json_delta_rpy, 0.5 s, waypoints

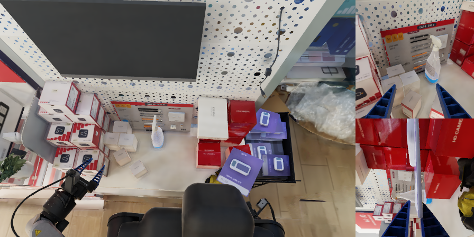R 196 -195 146, 89 45 -4, 1 -11 -99, 13. L 244 400 320, 87 -41 -26, -43 -90 1, 59. Camera 78 55 1200, 41 2 -91, 5 -100 0

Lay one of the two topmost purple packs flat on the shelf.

{"right": {"position": {"x": -5.3, "y": 134.2, "z": -4.3}, "rotation": {"roll": 5.3, "pitch": 1.6, "yaw": 24.1}, "grip": 0.00}, "left": {"position": {"x": 0.3, "y": 0.0, "z": 0.2}, "grip": 0.60}}
